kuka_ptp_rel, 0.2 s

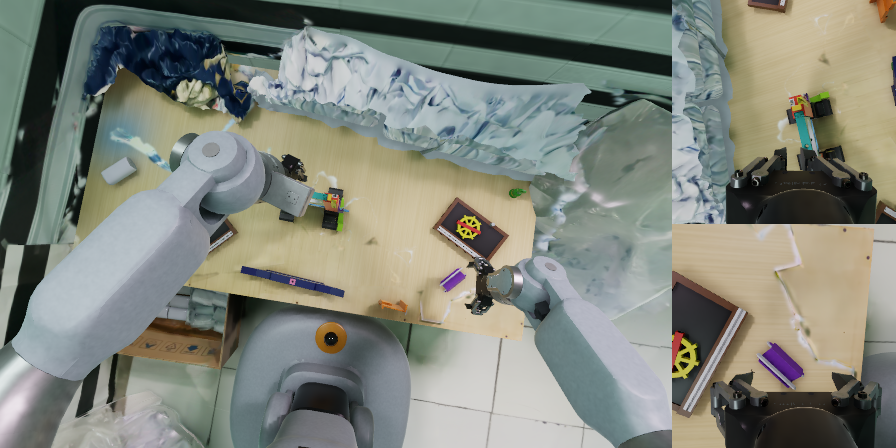R joints -117 -56 41 94 -124 8 48, 421 -329 85, -11 4 -99, -99 -2 11, 92. L joints 109 72 -62 -77 -64 5 59, 585 108 299, 16 -19 -97, -94 28 -21, 17. Camera 473 15 987, 6 2 -100, 15 -99 -1

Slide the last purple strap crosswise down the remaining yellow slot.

R: PTP_REL {A1 -8.65, A2 -10.30, A3 4.84, A4 -7.33, A5 -10.68, A6 -5.52, A7 10.32}
R: GRIP(92.1)
L: GRIP(16.6)
